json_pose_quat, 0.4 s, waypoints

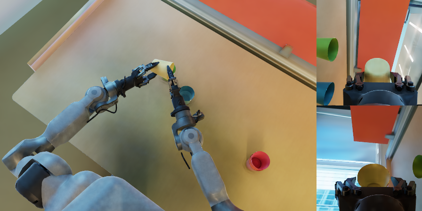R 574 215 230, 63 78 -3, 5 -7 -100, 85. L 564 264 224, 92 -40 -3, 9 14 99, 61. Camera 117 -59 1322, 27 19 -94, 58 -81 0
{"right": {"position": [0.574, 0.215, 0.230], "rotation": [0.648, -0.684, 0.212, -0.259], "gripper": 0.085}, "left": {"position": [0.564, 0.264, 0.224], "rotation": [0.612, 0.565, 0.440, 0.335], "gripper": 0.061}}

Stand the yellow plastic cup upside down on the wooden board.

{"right": {"position": [0.571, 0.204, 0.232], "rotation": [0.646, -0.687, 0.211, -0.260], "gripper": 0.089}, "left": {"position": [0.562, 0.275, 0.223], "rotation": [0.609, 0.568, 0.441, 0.333], "gripper": 0.046}}
